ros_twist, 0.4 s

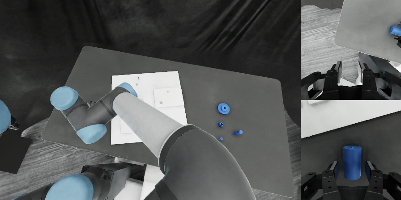R 274 324 42, 0 1 -100, -100 0 0, 46. L 164 506 268, 0 0 -100, 26 -96 0, 29. Camera 143 26 758, 37 7 -93, 18 -98 0

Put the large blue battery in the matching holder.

right_twist: {linear: {x: 0.000, y: 0.000, z: -0.009}, angular: {x: 0.00, y: 0.00, z: 0.00}}
right_gripper: {position: 0.046}
left_twist: {linear: {x: 0.000, y: 0.000, z: 0.000}, angular: {x: 0.00, y: 0.00, z: 0.00}}
left_gripper: {position: 0.029}
